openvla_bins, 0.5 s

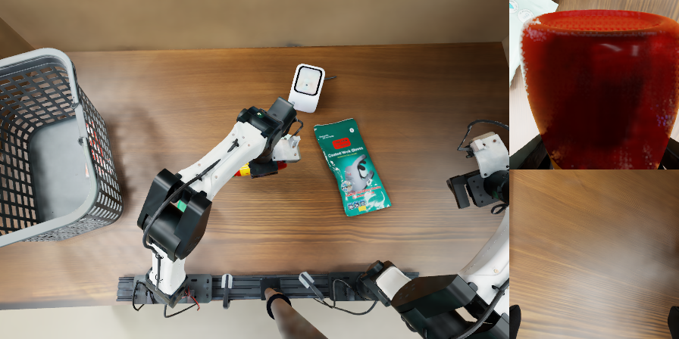R 489 13 707, 14 -18 97, 90 -39 -20, 103. L 14 -15 861, 1 27 96, 19 95 -26, 55. Camera 912, 0 -31 -95

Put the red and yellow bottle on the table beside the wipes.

128 128 128 128 128 128 255 132 135 147 128 129 132 121
